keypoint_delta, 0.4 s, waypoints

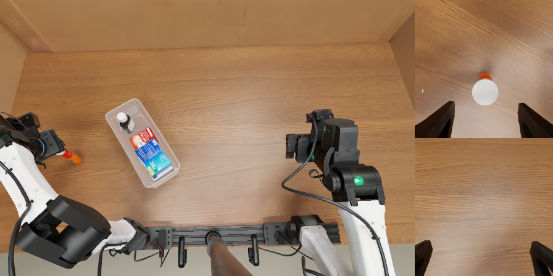R 269 666 239, -2 77 63, 100 0 3, 94. L -475 721 230, -18 93 32, 87 0 49, 59. Camera 900, -1 94 34, 100 1 0

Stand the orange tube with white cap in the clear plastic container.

R500500500495500500504500500 L493552508506499501499500496
